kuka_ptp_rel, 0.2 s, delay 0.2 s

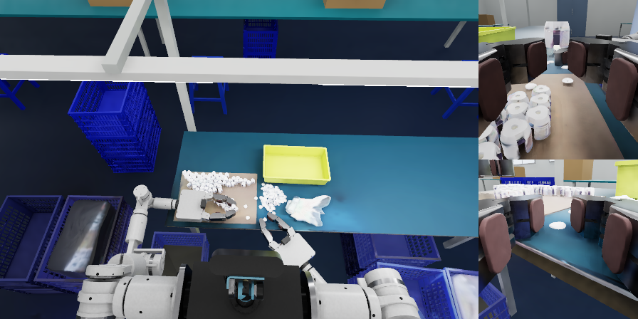R joints 71 -69 40 98 39 24 142, 429 -89 17, 79 62 -3, 62 -79 -4, 41. L joints -105 -87 88 -72 -92 95 93, 451 61 71, -3 -100 -1, -100 3 -3, 25. Camera -89 2 1332, 55 3 -83, 4 -100 -1

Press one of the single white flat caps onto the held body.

R: PTP_REL {A1 -0.09, A2 0.05, A3 0.03, A4 -0.05, A5 -0.03, A6 0.07, A7 0.01}
R: GRIP(23.0)
L: GRIP(25.1)
